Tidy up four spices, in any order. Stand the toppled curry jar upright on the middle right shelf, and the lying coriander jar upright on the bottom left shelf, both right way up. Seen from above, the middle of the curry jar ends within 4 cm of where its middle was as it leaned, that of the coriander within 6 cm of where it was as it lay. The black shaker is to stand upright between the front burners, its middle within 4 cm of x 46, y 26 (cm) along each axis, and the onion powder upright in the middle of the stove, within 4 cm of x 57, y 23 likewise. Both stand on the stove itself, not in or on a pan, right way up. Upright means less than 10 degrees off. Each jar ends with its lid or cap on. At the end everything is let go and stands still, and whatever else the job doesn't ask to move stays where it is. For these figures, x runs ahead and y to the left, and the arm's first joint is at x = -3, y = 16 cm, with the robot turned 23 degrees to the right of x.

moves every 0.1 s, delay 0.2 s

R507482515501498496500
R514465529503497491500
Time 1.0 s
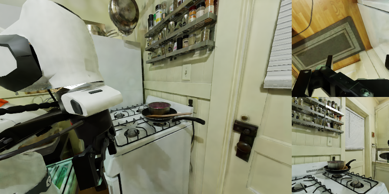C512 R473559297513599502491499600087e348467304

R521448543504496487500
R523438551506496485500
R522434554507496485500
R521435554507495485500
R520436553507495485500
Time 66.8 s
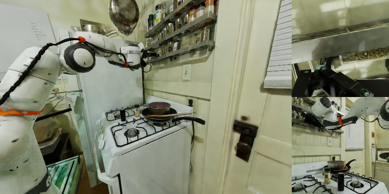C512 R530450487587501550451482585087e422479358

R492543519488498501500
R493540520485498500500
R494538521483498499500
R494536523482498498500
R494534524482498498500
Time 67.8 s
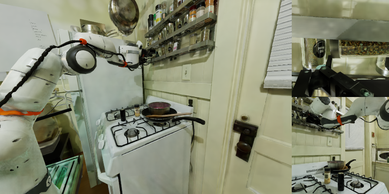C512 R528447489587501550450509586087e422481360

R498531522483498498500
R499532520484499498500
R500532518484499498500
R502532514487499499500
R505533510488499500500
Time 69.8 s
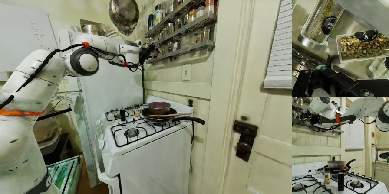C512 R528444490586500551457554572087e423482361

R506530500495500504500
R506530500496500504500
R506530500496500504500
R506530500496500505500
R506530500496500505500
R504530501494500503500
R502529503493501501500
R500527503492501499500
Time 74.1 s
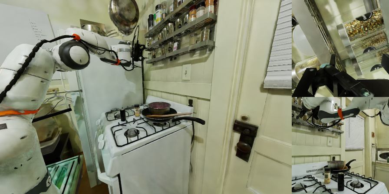C512 R509442494586498552483593533082e413475358

R479496477501502503500
R476490476
R480491480
R485495484
R492500489
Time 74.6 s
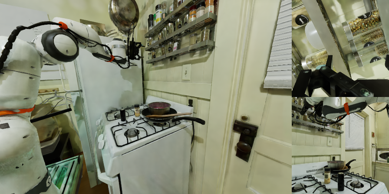C512 R501439489586498551483593532087e407468351

R497503492
R499504494
R499502495
R498500496
R498499497
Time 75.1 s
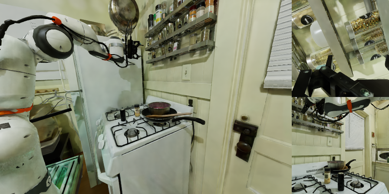C512 R499439486586499550482593532087e405466347

R498499498
hold
hold
hold
hold
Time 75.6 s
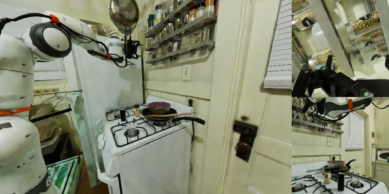C512 R498438485587499550482592534087e404465347

hold
hold
hold
hold
hold
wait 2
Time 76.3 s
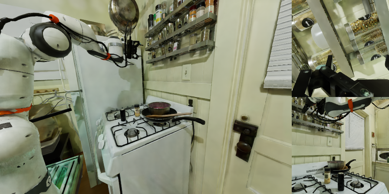C512 R498439485587499550481592534087e404465346

hold
hold
hold
hold
hold
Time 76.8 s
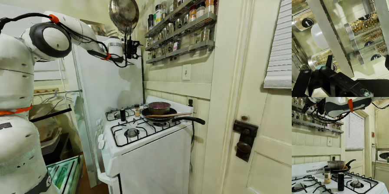C512 R498439485587499550481592534087e404465346

done
